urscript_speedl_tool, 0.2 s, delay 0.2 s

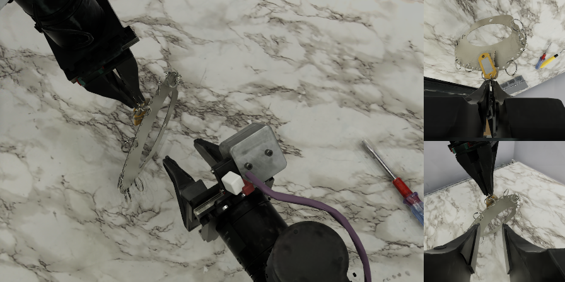R -23 559 215, -57 2 82, 82 4 57, 31. L -89 565 295, 29 96 1, 84 -25 48, 2. Camera 755, 0 92 38, 100 0 0

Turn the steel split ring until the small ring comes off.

speedl(in_tool([-0.001, -0.006, 0.012, -0.01, 0.01, 0.00]), a=5) # right
rq_move(157) # right
speedl(in_tool([0.003, -0.002, 0.000, -0.02, -0.03, -0.08]), a=5) # left
rq_move(255) # left
